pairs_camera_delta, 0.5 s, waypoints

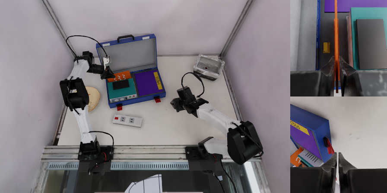R 171 39 978, -10 -8 99, 20 98 10, 0. L -209 -140 1060, 86 7 50, 21 84 -49, 4. Camera 962, -3 -50 -86

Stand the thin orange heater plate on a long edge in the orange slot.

R: rotation rx=+0.0 ry=+0.0 rz=-0.1 | L: position x=+5 y=+8 z=+18 rotation rx=-1.6 ry=-5.0 rz=+2.4 grip=-4
